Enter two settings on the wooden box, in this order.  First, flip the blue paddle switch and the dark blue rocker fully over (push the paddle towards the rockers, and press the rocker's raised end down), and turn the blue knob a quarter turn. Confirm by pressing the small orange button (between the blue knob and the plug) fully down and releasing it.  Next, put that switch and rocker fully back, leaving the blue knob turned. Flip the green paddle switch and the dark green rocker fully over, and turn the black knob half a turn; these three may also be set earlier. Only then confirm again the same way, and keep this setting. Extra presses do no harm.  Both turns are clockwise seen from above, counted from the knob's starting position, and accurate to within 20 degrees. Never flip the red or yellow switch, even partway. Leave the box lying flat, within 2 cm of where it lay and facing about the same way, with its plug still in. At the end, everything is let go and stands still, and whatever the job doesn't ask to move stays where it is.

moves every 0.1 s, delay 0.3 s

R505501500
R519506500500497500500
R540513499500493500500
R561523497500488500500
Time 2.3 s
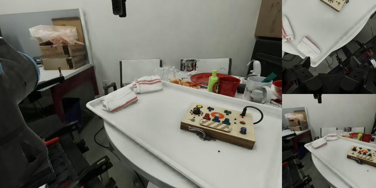C524 R486490362499600502499502400085

R577532493500485499500
R588542487499483499500
R594552479499482499500
R595562472499481500500
R591570465500481500500
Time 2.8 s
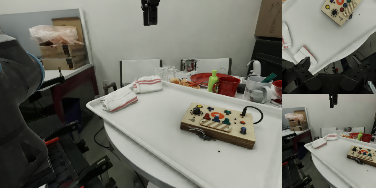C524 R509498361499600502514502401085

R583574460499481500500
R572575457499482500500
R559571458499484500500
R546564462500487501500
R532551470500490501500
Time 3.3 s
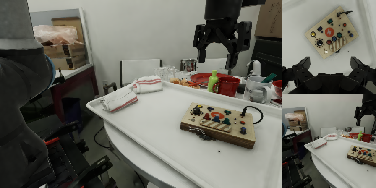C524 R550528347500600500543500410085

R518533481500494501500
R507515491
R501504497
hold
hold
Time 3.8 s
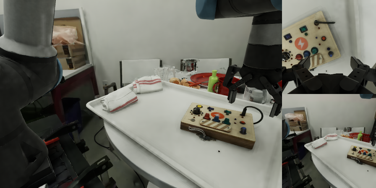C524 R567551333500600500557500418085

hold
R498506499500494500460
R497511498500488500460
R495515498500483500460
R495515498500484500460
R496511499500490500472
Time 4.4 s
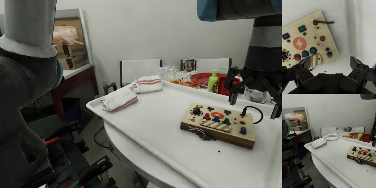C524 R568552333500600500561500421075

R497510499500491500481
R496510499500491501500
R495511498500489501500
R496511499500491501500
R498510499500492500500
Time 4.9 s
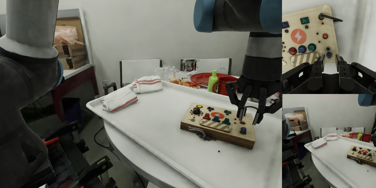C524 R566556332501600500575500434024

R498510500500492500500
R498509500500492500500
R498507501500495501500
R498506500
R498506500
